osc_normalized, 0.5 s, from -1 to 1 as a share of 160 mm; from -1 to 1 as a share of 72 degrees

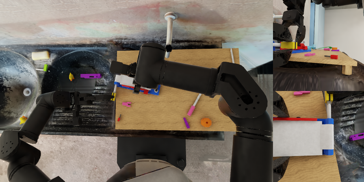R 435 66 59, 5 19 -98, 98 -20 2, 88. L 348 191 65, 9 -100 0, -1 0 -100, 17. Camera 281 -5 890, 12 9 -99, 1 -100 -9

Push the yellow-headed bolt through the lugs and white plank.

[0.000, 0.000, -0.003, 0.000, 0.000, 0.000, -0.01, 0.031, -0.005, 0.001, 0.000, 0.000, 0.000, 1.00]
